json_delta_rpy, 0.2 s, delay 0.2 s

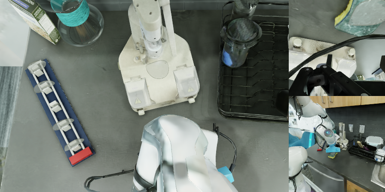R 486 37 84, 55 35 -76, -54 84 0, 82. Camera 323 -10 888, 31 11 -95, 3 -99 -10

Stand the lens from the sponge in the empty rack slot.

{"arm": {"position": {"x": -9.4, "y": 0.1, "z": -7.7}, "rotation": {"roll": -0.2, "pitch": -0.1, "yaw": 1.2}}}
